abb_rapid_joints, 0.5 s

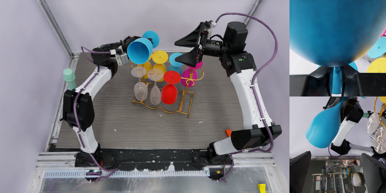R joints 8 84 100 -29 -62 73, 305 -95 475, 33 94 -9, 8 -12 -99, 86. L joints -18 105 88 74 71 9, 376 16 453, -11 -95 27, -47 -19 -86, 9. Camera -170 25 965, 50 2 -87, -1 -100 -2
T_ROB_R: MoveAbsJ [7.6,84.0,100.2,-28.6,-62.1,72.5], vmax, fine, tool0;
T_ROB_R: g_MoveTo 86.2;
T_ROB_L: MoveAbsJ [-18.3,105.3,88.0,74.1,70.8,8.5], vmax, fine, tool0;
T_ROB_L: g_MoveTo 9.3;

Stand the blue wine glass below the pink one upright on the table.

T_ROB_R: MoveAbsJ [7.1,81.1,97.5,-30.4,-59.5,60.0], vmax, fine, tool0;
T_ROB_R: g_MoveTo 87.0;
T_ROB_L: MoveAbsJ [-14.6,114.1,98.7,63.9,67.1,1.5], vmax, fine, tool0;
T_ROB_L: g_MoveTo 0.0;
